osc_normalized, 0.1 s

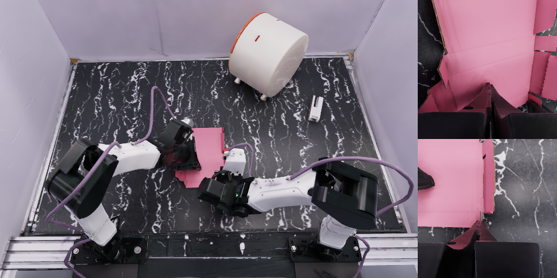R 199 -28 29, 78 5 -63, 0 -100 -8, 1. L 266 58 19, 37 -45 -81, -8 -88 46, 0. Camera -183 21 946, 51 0 -86, -1 -100 0

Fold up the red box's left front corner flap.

[0.000, 0.000, 0.000, 0.000, 0.000, 0.000, 1.00, 0.000, 0.000, 0.000, -0.006, 0.002, -0.002, 1.00]
